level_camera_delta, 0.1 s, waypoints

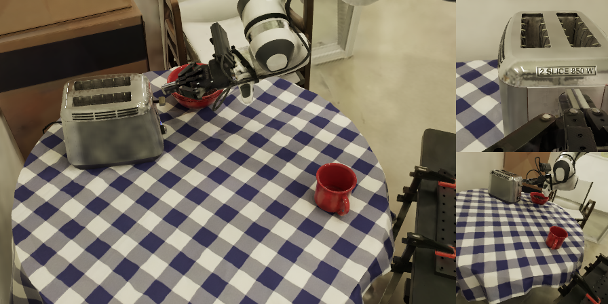R -145 753 933, -96 26 -12, -12 0 99, 0. Camera 933, 0 72 69, 100 0 0

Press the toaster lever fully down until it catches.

R491511501501500500500
